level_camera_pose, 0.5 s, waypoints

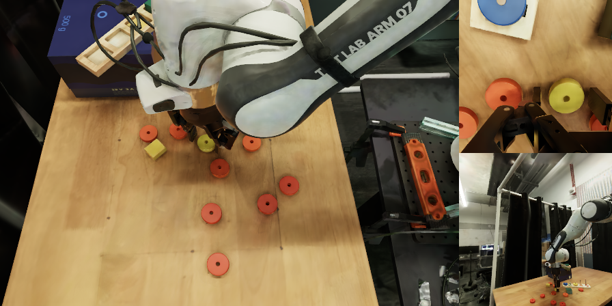R -43 543 301, 0 100 0, 89 0 -46, 51. Camera 554, 0 89 45, 100 0 0
R489636325500600500589500454051

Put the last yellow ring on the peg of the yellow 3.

R490635325500600500589500454000
